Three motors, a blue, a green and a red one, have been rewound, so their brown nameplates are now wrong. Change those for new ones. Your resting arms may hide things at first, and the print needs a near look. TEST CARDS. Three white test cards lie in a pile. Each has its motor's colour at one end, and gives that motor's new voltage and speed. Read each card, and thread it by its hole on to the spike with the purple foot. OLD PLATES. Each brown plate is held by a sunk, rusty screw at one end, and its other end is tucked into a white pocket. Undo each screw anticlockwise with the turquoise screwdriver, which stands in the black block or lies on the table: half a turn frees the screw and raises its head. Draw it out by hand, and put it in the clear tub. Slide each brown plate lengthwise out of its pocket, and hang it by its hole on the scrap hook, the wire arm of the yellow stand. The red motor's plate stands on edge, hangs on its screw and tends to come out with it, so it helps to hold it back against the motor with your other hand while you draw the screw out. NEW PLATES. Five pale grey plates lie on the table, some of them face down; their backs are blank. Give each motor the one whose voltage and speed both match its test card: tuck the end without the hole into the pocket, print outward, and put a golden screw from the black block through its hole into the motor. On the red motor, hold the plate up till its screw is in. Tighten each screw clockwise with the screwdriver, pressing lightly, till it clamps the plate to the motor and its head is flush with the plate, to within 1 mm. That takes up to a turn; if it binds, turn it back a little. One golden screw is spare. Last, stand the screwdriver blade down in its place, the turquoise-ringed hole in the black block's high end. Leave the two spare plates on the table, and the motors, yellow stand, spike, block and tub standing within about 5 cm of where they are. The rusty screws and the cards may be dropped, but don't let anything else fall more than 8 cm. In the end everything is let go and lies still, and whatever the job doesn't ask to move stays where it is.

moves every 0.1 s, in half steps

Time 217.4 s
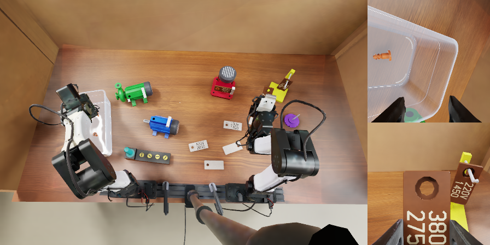C569 R590700359539515591592487463039 L390701350467577555460436565037

R574482492513518519490
R564478501513514517490
R554484503511512513490
R546488502509510512490
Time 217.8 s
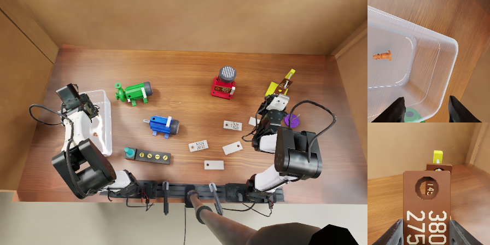C569 R600699359546515587589497454039 L390701350467577555460436565037

R532494500506506508490
R524502505504502506490
R518506507
R517502511
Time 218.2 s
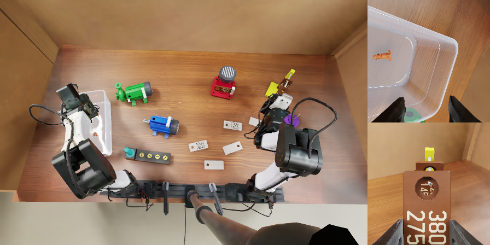C569 R604701360548517586587499451039 L390701350467577555460436565037

R515498511
R513496511
R514496509
R514496505
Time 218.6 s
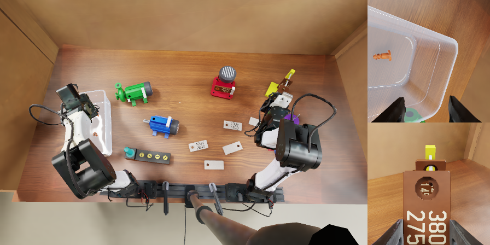C569 R605702363548517586588500452039 L390701350467577555460436565037

R512492501
R508490500
R508488498
R508488498
R508488496
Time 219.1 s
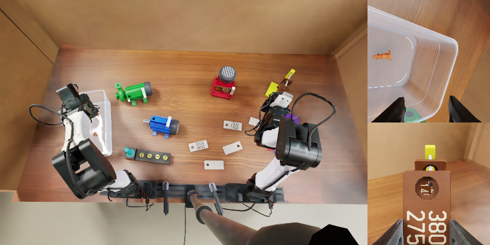C569 R605702363548516586588500452039 L390701350467577555460436565037

R508488496
R506492496
R502494498
R500496498
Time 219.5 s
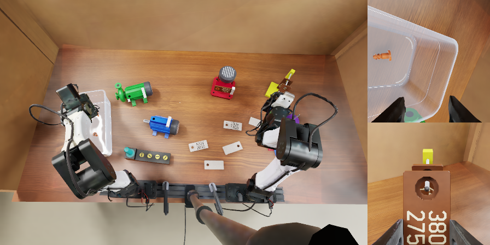C569 R606701363547515587588501452039 L390701350467577555460436565037

R500498498
R500498496
R500498496
hold
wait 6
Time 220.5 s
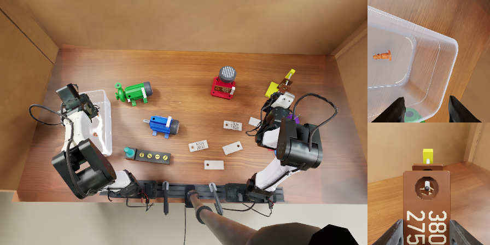C569 R606701363547515587588501452039 L390701350467577555460436565037

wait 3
R502500502
R502500506
R504500508
R506500508
R506500508
R504500510
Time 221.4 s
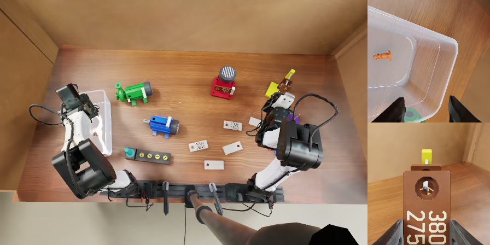C569 R606701363548515587588501452039 L390701350467577555460436565037

R505502512
R505502512
R505504514
R505506516
R505506516
R505510516
R507510516
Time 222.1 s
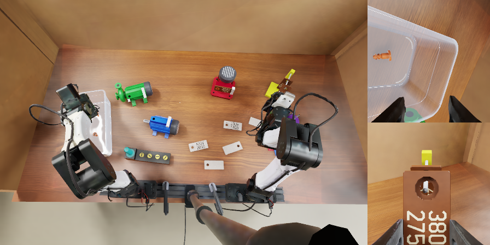C569 R607701363548514587588501452039 L390701350467577555460436565037

R507510516
R505508514
R505508514
R505506512
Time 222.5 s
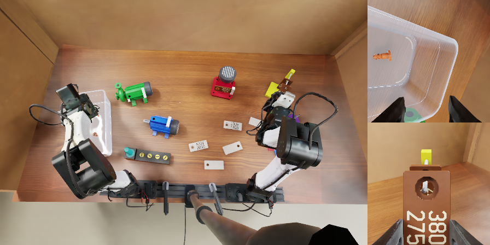C569 R607702364548514587588501452039 L390701350467577555460436565037

R503508512
R502506508
R500504506
hold
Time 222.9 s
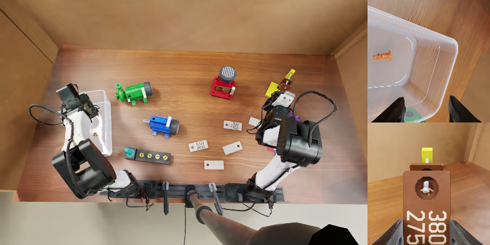C569 R607703365547515587588501452039 L390701350467577555460436565037

hold
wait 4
R500502502
R502504504
R502506504
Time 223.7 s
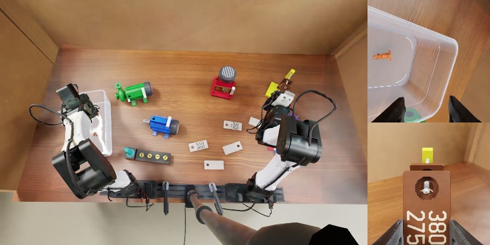C569 R608703365547514587588501452039 L390701350467577555460436565037

R502506504
R502506506
R502504508
R504502508
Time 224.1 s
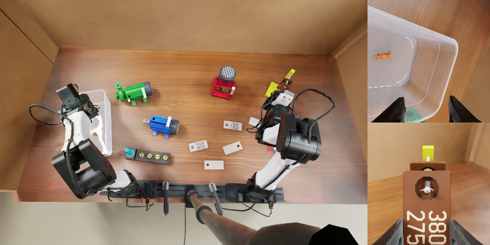C569 R608704367547515587588501452039 L390701350467577555460436565037

R506502510
R509502512
R511502512
R509502512
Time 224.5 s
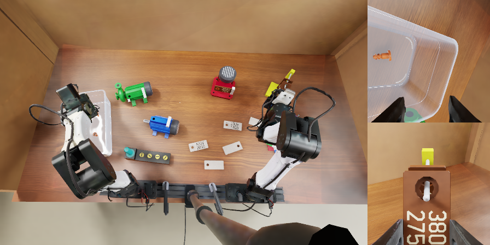C569 R609704369548514587588501452039 L390701350467577555460436565037

R509502512
R509502512
R509502514
R506502508
